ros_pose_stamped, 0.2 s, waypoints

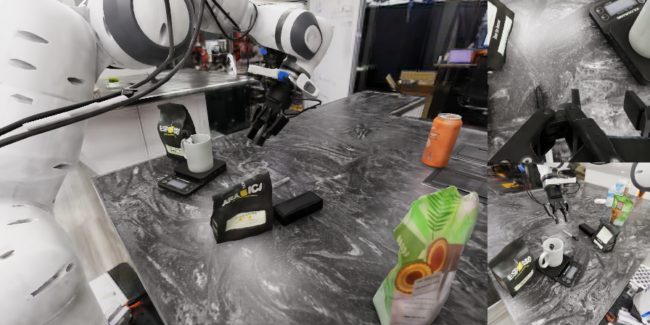R 535 35 131, -57 24 -79, 38 92 1, 45. Camera 34 -383 390, 65 61 -45, 66 -75 -5
pose: {position: {x: 0.5351, y: 0.0348, z: 0.1309}, orientation: {x: -0.183, y: -0.927, z: -0.067, w: 0.319}}
gripper: {position: 0.0447}

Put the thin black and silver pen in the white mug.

pose: {position: {x: 0.5818, y: -0.0333, z: 0.0918}, orientation: {x: -0.090, y: -0.957, z: -0.027, w: 0.274}}
gripper: {position: 0.0448}
